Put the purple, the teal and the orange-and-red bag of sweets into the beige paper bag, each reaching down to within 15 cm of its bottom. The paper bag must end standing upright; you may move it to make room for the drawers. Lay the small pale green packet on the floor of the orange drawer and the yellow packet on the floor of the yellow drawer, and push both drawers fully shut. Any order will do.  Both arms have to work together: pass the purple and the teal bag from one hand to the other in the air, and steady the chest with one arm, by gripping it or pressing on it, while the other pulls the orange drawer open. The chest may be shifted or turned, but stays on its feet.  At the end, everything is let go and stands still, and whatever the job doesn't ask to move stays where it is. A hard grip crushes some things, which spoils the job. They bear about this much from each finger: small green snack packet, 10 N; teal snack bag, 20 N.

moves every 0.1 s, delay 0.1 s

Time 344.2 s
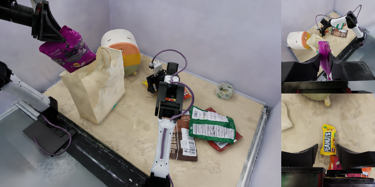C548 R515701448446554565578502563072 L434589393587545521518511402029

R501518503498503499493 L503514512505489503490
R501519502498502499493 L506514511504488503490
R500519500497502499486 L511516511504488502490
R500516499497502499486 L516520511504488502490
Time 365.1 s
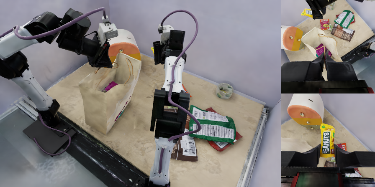C548 R521639436476541588597502525047 L472614389574559532533510406004

L461510512
L461512513499498503497
L462515512499499504497
L470517508499501505497
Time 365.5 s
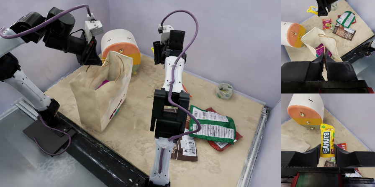C548 R521639436476541588597502525047 L461613393576556534536508407004

L477518505499502506497
L487516502499502506497
L495514500498502506497
L499514499498501506540
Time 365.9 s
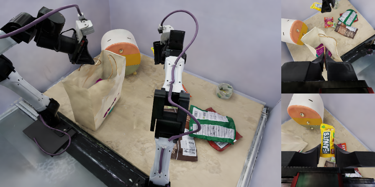C548 R521639436476541588597502525047 L455614394576556534535509407004

L499513499498501505540
L499513499498501505535
L499513499498501505500
L499513498498501505500
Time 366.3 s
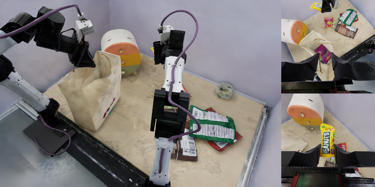C548 R521639436476541588597502525047 L455614395575556535536509407044

L499513497498501505500
L500512496498501505500
L499511496498501504500
L498510497498501504500
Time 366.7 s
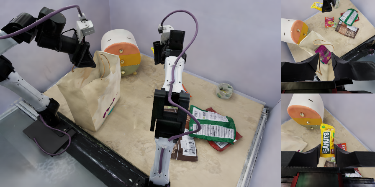C548 R521639436476541588597502525047 L455615395575556535536510407044

L496508497498501503500
L496508497498501504500
L492498494498501503500
L487489491498501503500
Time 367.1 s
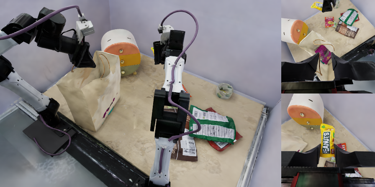C548 R521639436476541588597502525047 L455615395575556535536510407044

L483478490498501503500
L483468490
L485457494
L485452497501498496500
